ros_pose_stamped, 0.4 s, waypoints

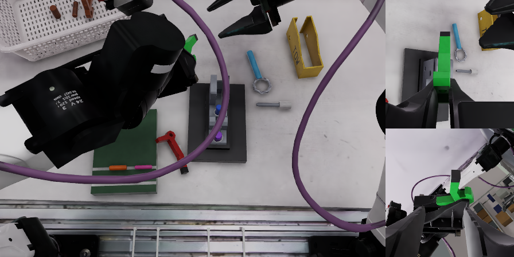R 359 -22 245, -18 91 -38, -55 -41 -73, 42. L 286 34 240, 82 -27 -50, 1 -87 49, 12. Camera -3 17 690, 36 1 -93, 1 -100 -1
right_pose: {position: {x: 0.3588, y: -0.0216, z: 0.2450}, orientation: {x: -0.807, y: 0.193, z: 0.235, w: 0.506}}
right_gripper: {position: 0.0419}
left_pose: {position: {x: 0.2856, y: 0.0345, z: 0.2402}, orientation: {x: 0.857, y: 0.123, z: 0.450, w: 0.220}}
left_gripper: {position: 0.0120}

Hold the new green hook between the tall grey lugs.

right_pose: {position: {x: 0.3586, y: -0.0217, z: 0.2450}, orientation: {x: -0.807, y: 0.194, z: 0.235, w: 0.506}}
left_pose: {position: {x: 0.2923, y: 0.0294, z: 0.2542}, orientation: {x: 0.840, y: 0.123, z: 0.475, w: 0.233}}
left_gripper: {position: 0.0000}
